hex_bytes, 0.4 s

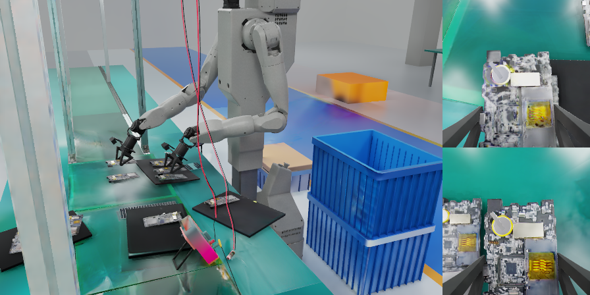R -547 815 2013, -50 82 -26, -47 0 88, 72. L -266 805 1885, -55 76 -33, -51 1 86, 72. Base. Camera 895, 0 34 94, 100 0 0

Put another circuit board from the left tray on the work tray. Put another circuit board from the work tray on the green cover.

82384798D7E981981C4836EECE97C477F82A866478800800800
